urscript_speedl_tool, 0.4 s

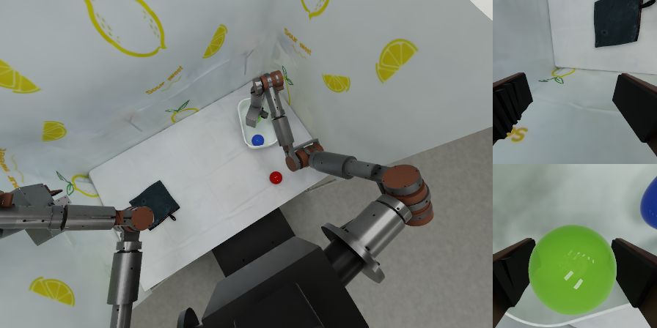R 47 1042 449, 2 100 1, -33 2 -94, 61. L -548 732 35, -15 95 26, 49 30 -82, 72. Camera 1105, 0 98 21, 100 0 0

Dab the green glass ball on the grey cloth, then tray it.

speedl(in_tool([0.001, 0.001, 0.048, 0.00, 0.00, 0.00]), a=5) # right
rq_move(60) # right
speedl(in_tool([0.000, 0.000, 0.000, 0.00, 0.00, 0.00]), a=5) # left
rq_move(0) # left
